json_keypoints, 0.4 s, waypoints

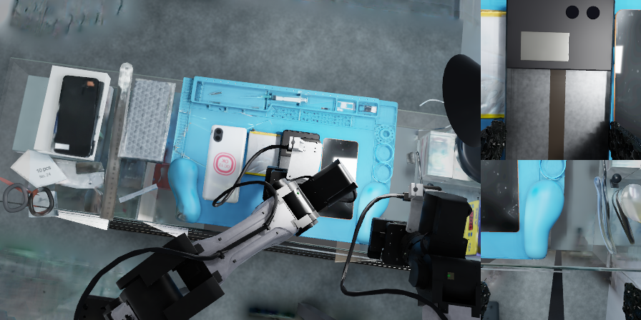R 227 -228 156, 29 0 -96, 2 -100 1, 94. L 313 -42 43, 40 -1 -91, 0 -100 1, 74. Camera 135 42 1142, 18 3 -98, 14 -99 0
{"right": {"points": [191.4, -227.9, 270.6, 225.3, -171.1, 155.5, 227.9, -284.6, 156.2]}, "left": {"points": [264.3, -40.5, 152.4, 312.9, -88.7, 43.2, 312.9, 5.2, 42.1]}}

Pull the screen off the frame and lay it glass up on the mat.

{"right": {"points": [191.4, -227.9, 270.6, 225.3, -170.9, 155.5, 227.9, -284.8, 156.2]}, "left": {"points": [264.5, -40.7, 152.3, 314.4, -79.3, 42.0, 312.7, 3.8, 43.5]}}
